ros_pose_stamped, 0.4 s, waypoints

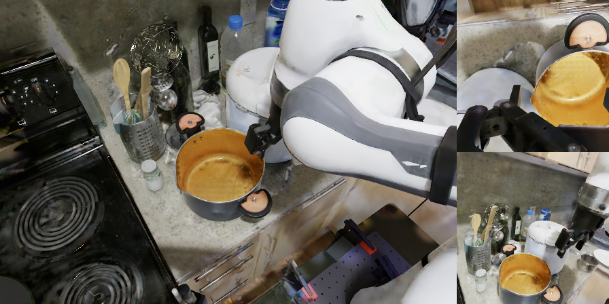R 355 59 291, 12 -6 -99, 14 99 -4, 88. Camera 101 348 784, 49 -32 -81, -55 -83 0
pose: {position: {x: 0.3553, y: 0.0590, z: 0.2909}, orientation: {x: 0.068, y: 0.995, z: -0.026, w: 0.064}}
gripper: {position: 0.0878}

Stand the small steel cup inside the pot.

pose: {position: {x: 0.3560, y: 0.0171, z: 0.2620}, orientation: {x: 0.094, y: 0.995, z: -0.026, w: 0.031}}
gripper: {position: 0.0699}
